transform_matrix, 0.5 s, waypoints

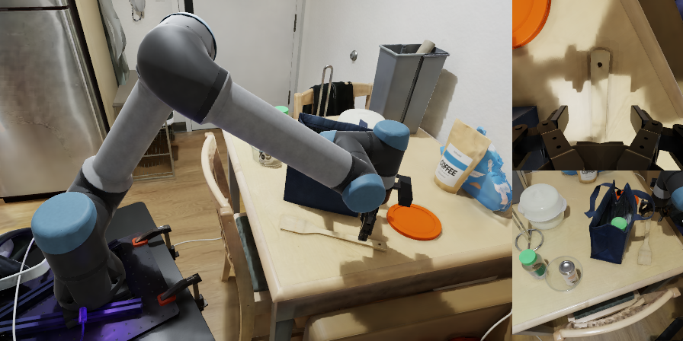R 648 -250 59, 0 1 -100, -78 -62 0, 72. Camera 55 -607 675, 46 68 -57, 84 -55 2
matrix: 0.623 -0.782 -0.002 0.648 -0.782 -0.623 0.007 -0.250 -0.007 -0.003 -1.000 0.059; gripper: 0.072

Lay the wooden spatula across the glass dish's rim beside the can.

matrix: 0.623 -0.782 0.000 0.652 -0.782 -0.623 -0.004 -0.252 0.003 0.002 -1.000 0.057
